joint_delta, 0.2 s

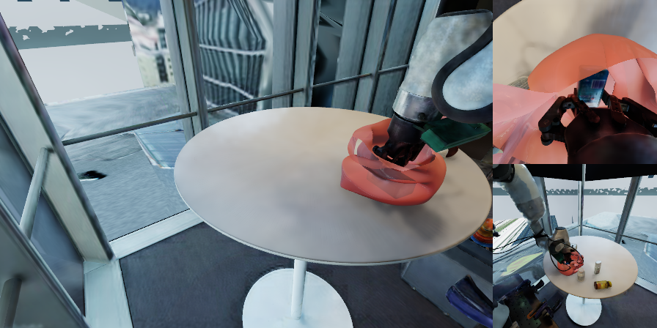R joints 6 26 -5 -139 -1 172 13, 517 5 30, 14 -1 -99, 17 99 1, 59. Camera 266 549 375, 75 -43 -51, -53 -85 -5

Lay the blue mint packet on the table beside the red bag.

R571497477502498491562460
